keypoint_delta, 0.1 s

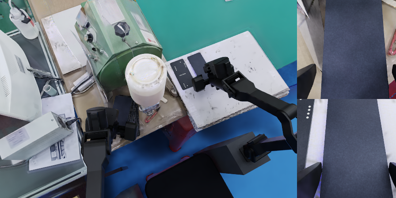R 259 887 401, -24 77 59, 92 -1 39, 68. L -124 814 166, 15 84 52, 98 -6 -18, 80. Camera 955, 0 95 30, 100 0 0

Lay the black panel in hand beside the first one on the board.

R500500500505501502495501498 L500500500495500501504500499
